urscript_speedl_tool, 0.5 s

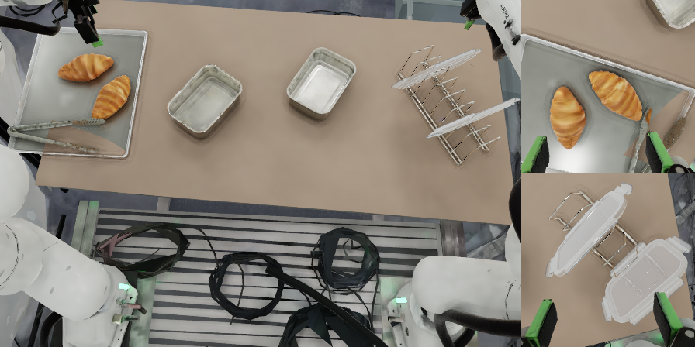R 485 800 642, 3 99 16, 95 2 -32, 81. L -363 882 705, 9 100 4, 27 2 -96, 80. Camera 1114, 1 93 37, 100 -1 0

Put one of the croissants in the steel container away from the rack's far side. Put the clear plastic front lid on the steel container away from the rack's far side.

speedl(in_tool([0.013, 0.029, -0.002, -0.06, -0.10, 0.29]), a=5) # right
rq_move(0) # right
speedl(in_tool([-0.017, -0.014, -0.005, -0.03, -0.11, 0.17]), a=5) # left
rq_move(2) # left
